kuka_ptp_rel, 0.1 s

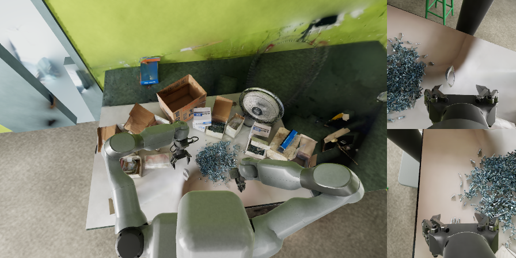R joints 82 45 -144 131 43 -26 -33, 285 -261 109, 0 0 -100, 97 25 0, 89. L joints 138 73 -80 -81 -35 -18 73, 380 69 109, -45 -1 -89, -40 89 19, 89. Camera 42 9 1288, 45 -2 -89, -1 -100 1

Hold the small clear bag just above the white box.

L: PTP_REL {A1 0.31, A2 1.26, A3 0.12, A4 0.17, A5 -0.29, A6 -0.16, A7 -0.22}
